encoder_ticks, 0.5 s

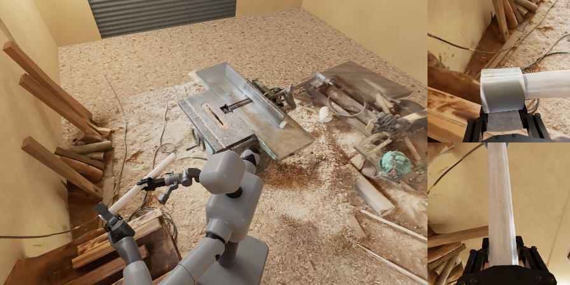R joints 15 10 -38 -114 -72 18 34, 501 60 197, 85 51 -13, 17 -4 98, 38. L joints 56 112 -51 -109 -117 31 24, 534 276 170, 69 -18 -70, -25 -97 0, 46. Camera -120 484 1327, 26 -59 -77, -91 -41 0
2217,2166,1614,752,1227,2258,2438,38,2689,3324,1465,811,719,2396,2320,46

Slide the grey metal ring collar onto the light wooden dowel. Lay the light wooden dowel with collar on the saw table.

2260,2137,1570,799,1221,2294,2432,0,2734,3336,1408,787,695,2392,2372,0
